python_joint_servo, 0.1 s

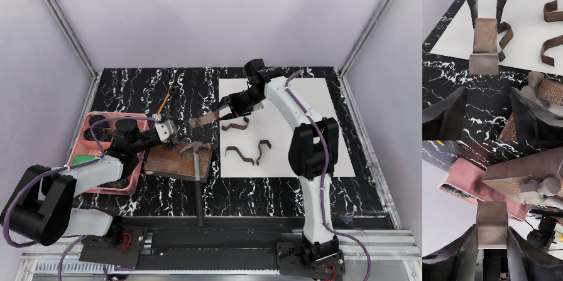R joints 23 132 121 -62 -36 81, 408 11 150, -1 64 -77, -79 -48 -39, 29. L joints -15 78 26 43 42 28, 331 119 162, 55 -83 -12, -80 -48 -37, 47. Camera -107 -28 852, 50 7 -86, 11 -99 -1
right.servo_j([0.410, 2.297, 2.108, -1.083, -0.623, 1.412])
right.gripper.move(0.029)
left.servo_j([-0.258, 1.359, 0.456, 0.743, 0.725, 0.485])
left.gripper.move(0.047)

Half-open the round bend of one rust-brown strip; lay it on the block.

right.servo_j([0.410, 2.314, 2.116, -1.096, -0.619, 1.404])
right.gripper.move(0.000)
left.gripper.move(0.046)
